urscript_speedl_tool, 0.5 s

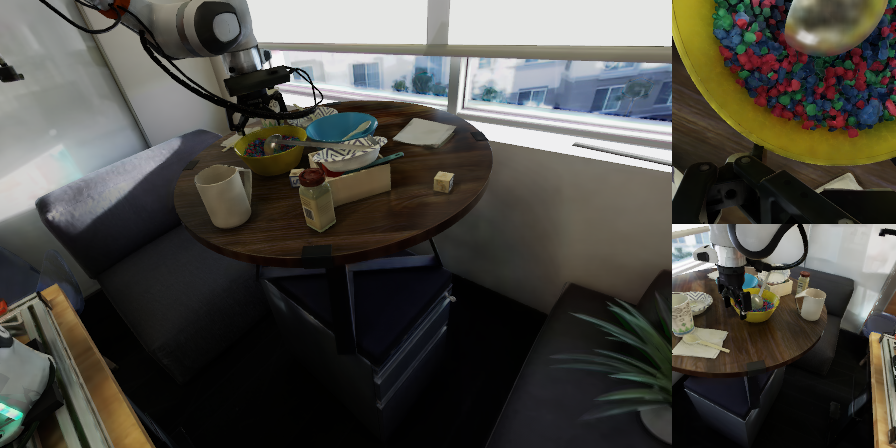R -233 337 832, 0 100 2, -90 1 -43, 88. Camera 378, -8 61 79, 99 13 0

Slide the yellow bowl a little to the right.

speedl(in_tool([0.001, 0.000, 0.000, 0.00, 0.00, 0.00]), a=5)
rq_move(0)
